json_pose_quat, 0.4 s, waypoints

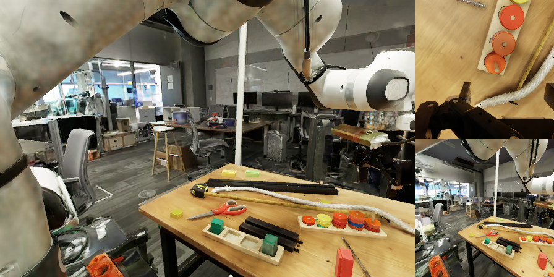R 737 -188 130, 2 1 -100, 60 80 2, 82. Camera 65 -299 395, 62 76 -21, 77 -64 -3
{"arm": {"position": [0.737, -0.188, 0.130], "rotation": [0.008, 0.314, 0.949, 0.008], "gripper": 0.082}}

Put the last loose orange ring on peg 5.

{"arm": {"position": [0.731, -0.188, 0.136], "rotation": [0.004, 0.313, 0.950, 0.002]}}
